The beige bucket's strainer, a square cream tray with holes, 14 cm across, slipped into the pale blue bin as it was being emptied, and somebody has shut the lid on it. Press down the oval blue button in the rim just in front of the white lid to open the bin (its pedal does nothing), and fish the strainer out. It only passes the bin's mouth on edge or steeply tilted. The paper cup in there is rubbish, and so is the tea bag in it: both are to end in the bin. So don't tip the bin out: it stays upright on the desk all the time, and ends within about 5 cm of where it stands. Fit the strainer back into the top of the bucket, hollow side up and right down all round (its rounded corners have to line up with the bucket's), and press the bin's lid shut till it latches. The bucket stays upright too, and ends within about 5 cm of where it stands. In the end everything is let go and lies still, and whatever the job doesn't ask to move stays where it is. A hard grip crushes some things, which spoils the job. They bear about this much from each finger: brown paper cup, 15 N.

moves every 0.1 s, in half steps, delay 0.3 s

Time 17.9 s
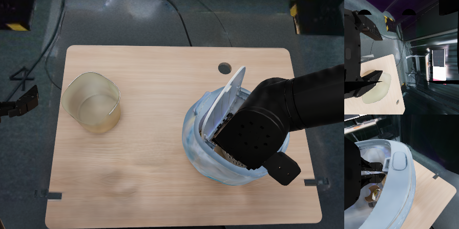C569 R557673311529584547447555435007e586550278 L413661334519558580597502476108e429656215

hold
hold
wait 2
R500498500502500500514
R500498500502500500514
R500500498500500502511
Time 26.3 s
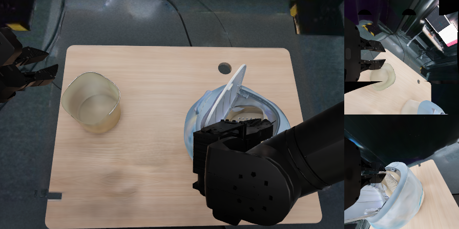C569 R560641299562566543422555529007e581536272 L437645338524573564560541431028e393633232

R519428497501510510494 L538472504502528525500e492460541
R514452502503506508494 L522484501500516514500e500478526
R516454504501502510494e539470439 L520486501500514512500
R525444506498498512494e557472417 L525482498502518516500
R524442514502500512494 L522482499502516514500
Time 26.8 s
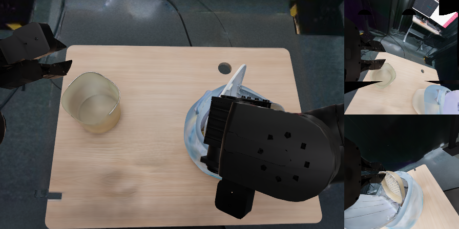C569 R564628296565570530424552539007e590528260 L447638338523577559533551421028e389622242

R524446518504500511494 L520486499502516512500
R527440522506498511494 L518486499502518512500
R528432528508498513494 L518484499500518512500
R519456519507500509494e536510461 L510488499501512508500
R515456524507498509494 L512488500503512507500
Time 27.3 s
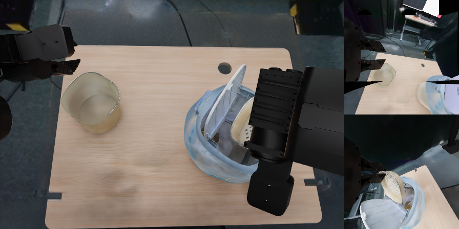C569 R570616298557576531419546537007e603525246 L454634337523579557514555418028e389617248

R516444531506492511494 L517488494501516508500
R519432537508492513494 L519486493501520510500
R513456524507496509494 L510490498501512506500
R500460528506490511494e531536498 L513488496501514506500
R492450539506482515494e534546505 L520484491503524508500
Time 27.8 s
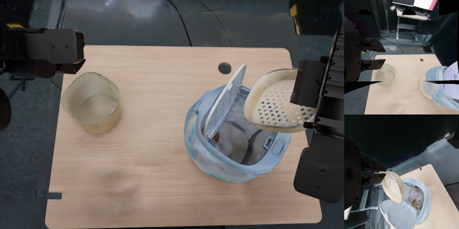C569 R574602304548579538413536534007e614530236 L458631336524581554497556417028e389613250

R490454539506484517494 L517482492503522507500
R478466537506480517494 L516480490503522507500
R462474541505472519494 L522476485503530507500
R449484541503468519494 L523472481503534505500e488472500
R444496538501468518494e503526535 L519470479504532503500e488472500
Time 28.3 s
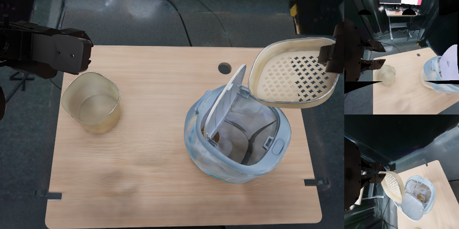C569 R572591312533582547406525524007e621537235 L463628334527582551479557420028e388611252

R441506532500470514494e500528540 L517470478504530503500
R435516529500470514494 L520472477500530500500
R453514519501478510494 L510476485500520498500
R453518515499482508494 L512476486501518496500
R441522518501478508494 L516476476501524494500
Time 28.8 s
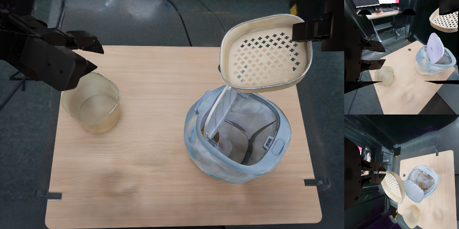C569 R558589322505584554401509496007e621541241 L469622327538582542453556432028e387607252

R441524516501478506494 L514476476501522494500e492484497
R443526514501480506494 L511476477499520494500e492482499
R437528513501478508494e487516536 L514476476499520494500
R436530511499478508494e486520540 L514474476499522494500
R459522506499486506494 L509482483499514496500
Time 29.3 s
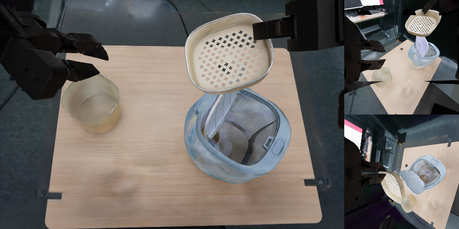C569 R543594326487583554403501476007e618542247 L473617321548581534442558443028e386605253

R459522506499486504494 L511480483499512494500
R444526508501482506494 L514474472497520493500
R440532509501482506494 L514472472497520493500e499484506
R461522506501488504494 L511478483499512494500e494480501
R469518506499490504494 L505486491499508496500
